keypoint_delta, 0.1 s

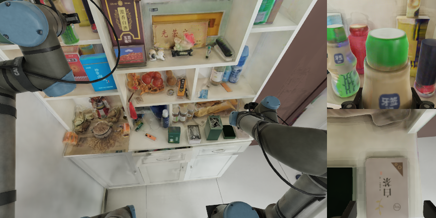R 517 903 578, 0 98 17, 100 0 2, 88. L -355 217 585, -29 30 91, 95 1 30, 61. Camera 972, -2 77 64, 100 2 0

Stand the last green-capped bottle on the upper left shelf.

R500500500505500500496500500 L477487547475510485550511513
